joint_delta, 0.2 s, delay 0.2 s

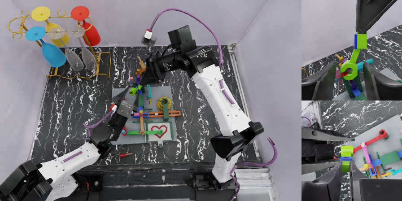R joints 24 118 128 -59 -55 -8, 365 14 307, 0 89 -45, 82 -26 -52, 12. L joints -45 84 31 67 -17 16, 344 51 258, 87 -44 24, -40 -89 -20, 43. Camera 73 -3 839, 37 -2 -93, -2 -100 1

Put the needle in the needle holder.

R498502497503496499488 L489447445495499500502
